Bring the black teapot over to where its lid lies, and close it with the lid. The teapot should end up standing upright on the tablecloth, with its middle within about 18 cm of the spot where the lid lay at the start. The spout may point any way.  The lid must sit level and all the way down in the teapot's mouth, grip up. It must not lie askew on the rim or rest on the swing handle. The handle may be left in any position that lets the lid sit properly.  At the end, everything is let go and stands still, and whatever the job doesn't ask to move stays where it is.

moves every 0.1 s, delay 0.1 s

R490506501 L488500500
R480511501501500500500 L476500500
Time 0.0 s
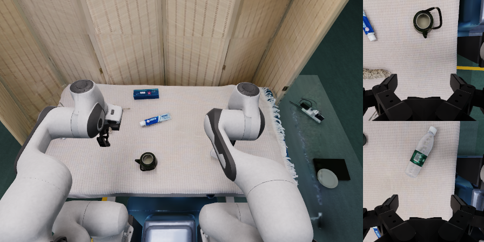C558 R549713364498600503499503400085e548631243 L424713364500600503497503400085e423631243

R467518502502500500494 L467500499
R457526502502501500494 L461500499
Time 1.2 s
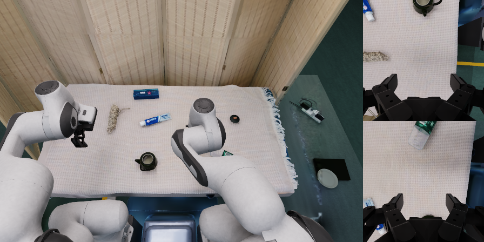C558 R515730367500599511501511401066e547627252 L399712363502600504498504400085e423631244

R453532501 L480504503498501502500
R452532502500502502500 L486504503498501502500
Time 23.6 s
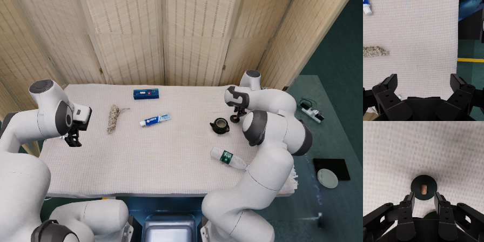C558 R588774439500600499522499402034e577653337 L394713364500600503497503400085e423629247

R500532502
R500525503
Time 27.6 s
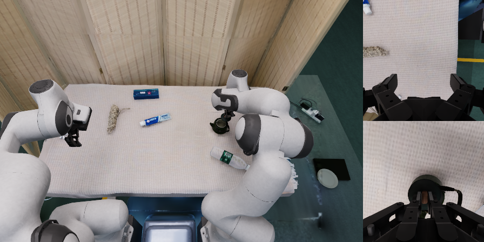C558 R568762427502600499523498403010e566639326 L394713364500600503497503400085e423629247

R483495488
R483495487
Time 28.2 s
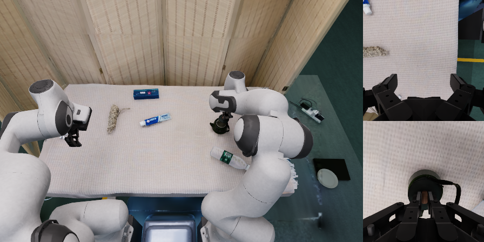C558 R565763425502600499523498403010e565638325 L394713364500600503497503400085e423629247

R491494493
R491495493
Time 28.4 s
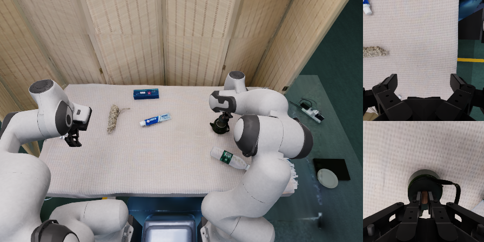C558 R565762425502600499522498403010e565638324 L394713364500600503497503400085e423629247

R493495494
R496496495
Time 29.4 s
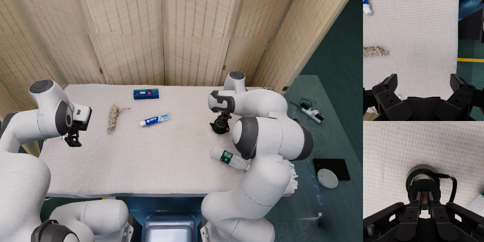C558 R562761423500600499521499402010e563636322 L394713364500600503497503400085e423629247

R501502502
R501502502
R501502502
R501502502
R501502502
R501502502
R501501502
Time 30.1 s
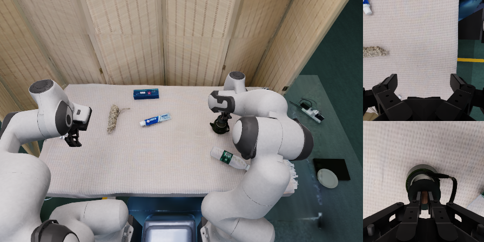C558 R562761423500600499521499402010e564636322 L394713364500600503497503400085e423629247

R500500502
R500500502
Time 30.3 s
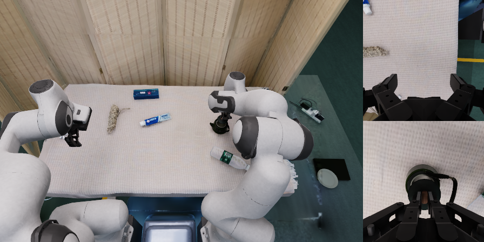C558 R562761423499600499521499402010e564636323 L394713364500600503497503400085e423629247

R500499502
hold
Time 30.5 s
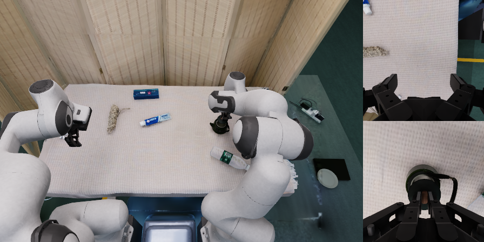C558 R563761423499600499521499402010e564636323 L394713364500600503497503400085e423629247

hold
hold
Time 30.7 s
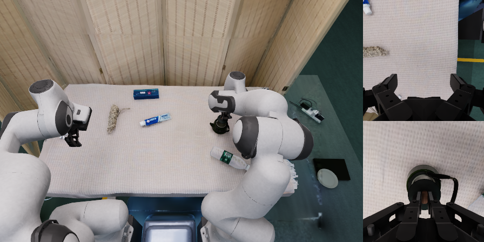C558 R563761423499600499521499402010e564636323 L394713364500600503497503400085e423629247

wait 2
R500508500
R500516501
R500515501
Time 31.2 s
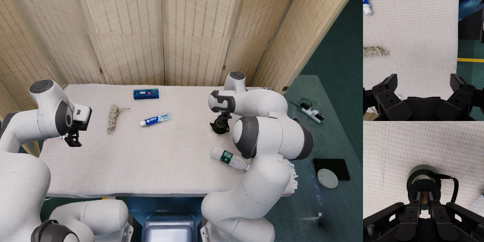C558 R562762423499600499521499402010e564636323 L394713364500600503497503400085e423629247

R500518502
R501517503
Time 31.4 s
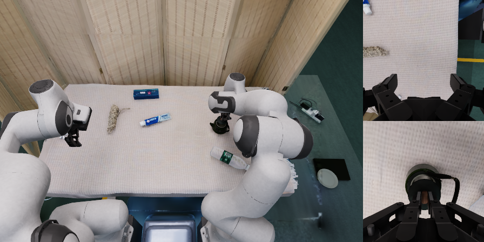C558 R562764423498600498521499402010e565637324 L394713364500600503497503400085e423629247

R502515503
R502513503501499497490
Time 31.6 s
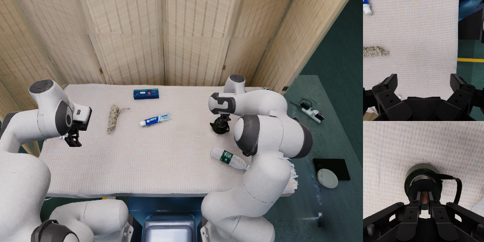C558 R562767423497600498521499402010e566638325 L394713364500600503497503400085e423629247

R502512503501499496490
R502510503501499496490
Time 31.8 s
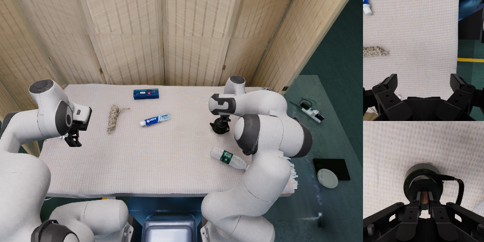C558 R562769423496600498521499402010e566639326 L394713364500600503497503400085e423629247

R502510503501499496490
R503509503501499496490
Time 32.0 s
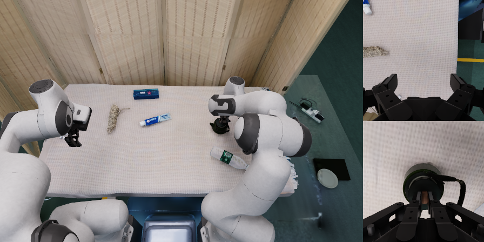C558 R562770423496600498521499402010e566640327 L394713364500600503497503400085e423629247

R503509503501500496490
R503506503501500496490
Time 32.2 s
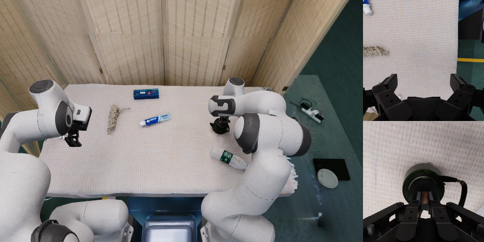C558 R562771423497600498521499402010e566640328 L394713364500600503497503400085e423629247

R503504503501500496490
R502502503501500496490
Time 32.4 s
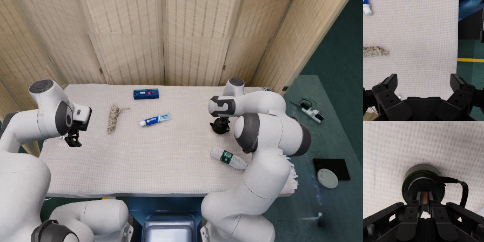C558 R562772423496600498521499402010e567641328 L394713364500600503497503400085e423629247

R502501503501500496490
R502501503501500496490
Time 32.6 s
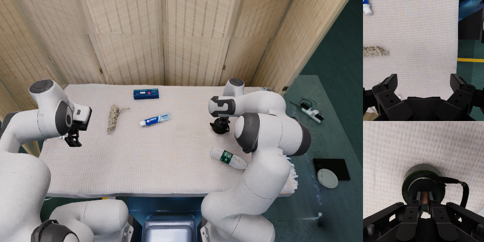C558 R562772423496600498521499402010e567641328 L394713364500600503497503400085e423629247

R502501502501500496490
R502501502501501497490
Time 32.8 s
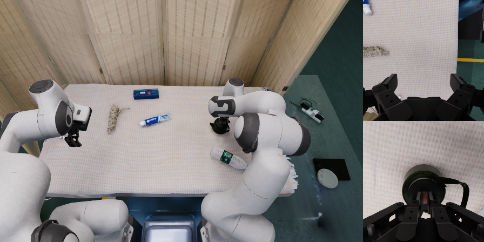C558 R562773423498600498522499402010e567641329 L394713364500600503497503400085e423629247

hold
hold
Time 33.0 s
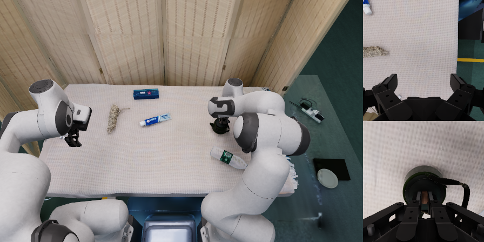C558 R562773424499600499522499402010e566641329 L394713364500600503497503400085e423629247

hold
R501500500500500500516
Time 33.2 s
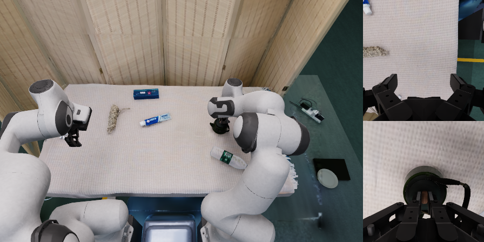C558 R562773424500600499521499402010e566641329 L394713364500600503497503400085e423629247

R500500500500500500516
R500500500500500500516
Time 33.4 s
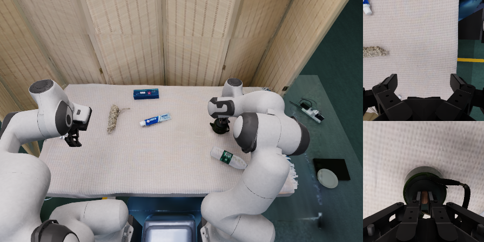C558 R563773424500600499521499402015e566641329 L394713364500600503497503400085e423629247

R500500499500500500507
R500500499
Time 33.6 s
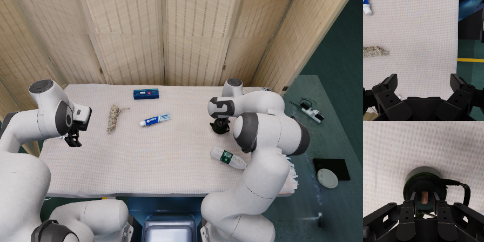C558 R563773424500600499521499402026e566641329 L394713364500600503497503400085e423629247

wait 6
R500490499
R500480499
R500465499
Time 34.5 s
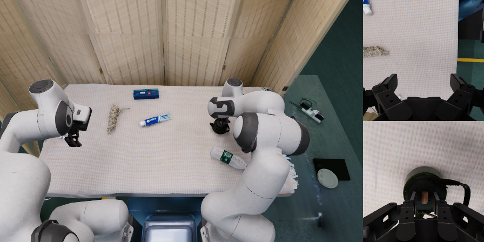C558 R563773424500600499521499402026e566641329 L394713364500600503497503400085e423629247

R499451498
R498447495
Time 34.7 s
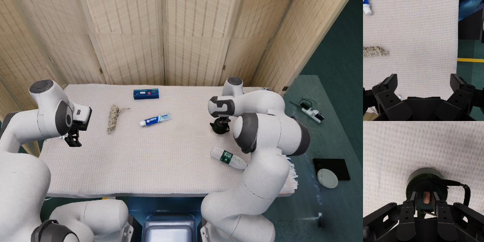C558 R563770425501600500521500402026e565640328 L394713364500600503497503400085e423629247

R496447493
R496462491498499502500
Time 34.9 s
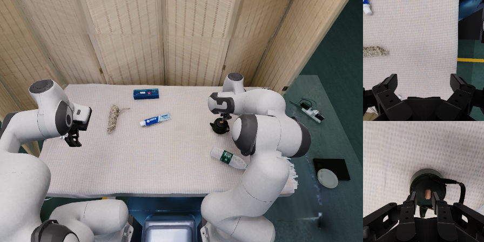C558 R564763426502600501521500402026e564638325 L394713364500600503497503400085e423629247

R496477490498499503500
R495490491498498504500
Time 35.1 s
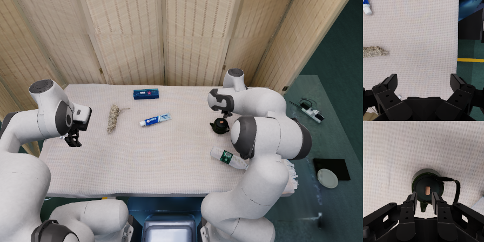C558 R564757426504600501520500402026e562636322 L394713364500600503497503400085e423629247

R495496491498498505500
R495497490498498505500
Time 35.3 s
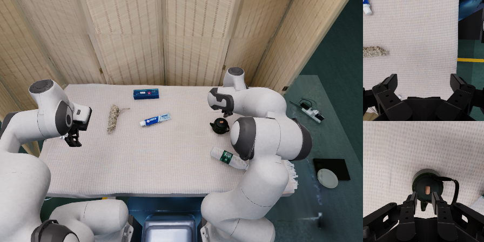C558 R564756426504600501520501402026e562635322 L394713364500600503497503400085e423629247

R495497490498498505500
R496497491498498503500
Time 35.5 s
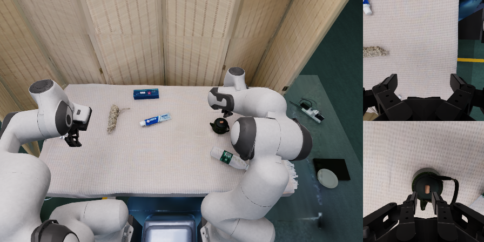C558 R563756426502600501520500402026e562635321 L394713364500600503497503400085e423629247

R497497493
R498497495
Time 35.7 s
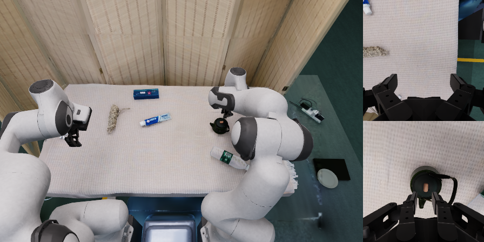C558 R563756424500600499521499402026e562635321 L394713364500600503497503400085e423629247

R498496497
R500497498
